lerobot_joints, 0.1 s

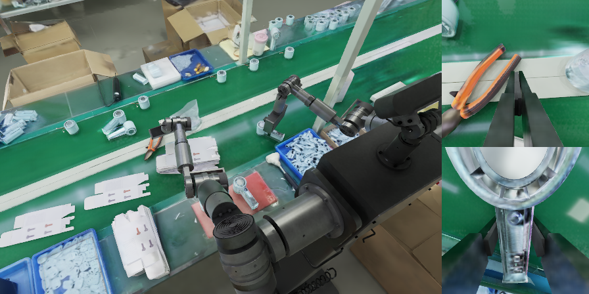R joints 149 -94 -113 -45 18 99 -8, 560 -163 29, 5 2 -100, 45 -89 0, 30. L joints -135 -97 106 -42 3 52 -17, 807 335 58, 59 -3 -81, -6 -100 0, 0. Camera -120 513 1137, 52 -29 -80, -48 -88 0
{"right_j1.pos": 149.0, "right_j2.pos": -94.3, "right_j3.pos": -112.8, "right_j4.pos": -44.7, "right_j5.pos": 18.1, "right_j6.pos": 98.5, "right_j7.pos": -7.7, "right_grip.pos": 38, "left_j1.pos": -134.8, "left_j2.pos": -97.2, "left_j3.pos": 106.3, "left_j4.pos": -41.6, "left_j5.pos": 3.4, "left_j6.pos": 51.5, "left_j7.pos": -16.7, "left_grip.pos": 0}

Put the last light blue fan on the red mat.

{"right_j1.pos": 149.5, "right_j2.pos": -94.3, "right_j3.pos": -112.5, "right_j4.pos": -46.0, "right_j5.pos": 18.0, "right_j6.pos": 100.3, "right_j7.pos": -7.5, "right_grip.pos": 0, "left_j1.pos": -134.8, "left_j2.pos": -97.2, "left_j3.pos": 106.3, "left_j4.pos": -41.6, "left_j5.pos": 3.4, "left_j6.pos": 51.5, "left_j7.pos": -16.7, "left_grip.pos": 0}
